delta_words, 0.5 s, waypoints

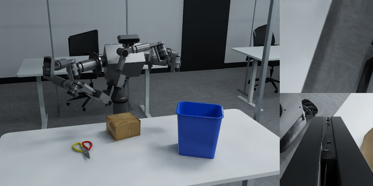R -195 706 1747, 52 64 56, 74 0 -68, 0. L -194 688 1832, -32 93 -20, -53 0 85, 72. Base. Camera 870, 0 34 94, 100 0 0

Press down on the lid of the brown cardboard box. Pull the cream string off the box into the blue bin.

R right 0 L right 0 tipaway 0 B524498501
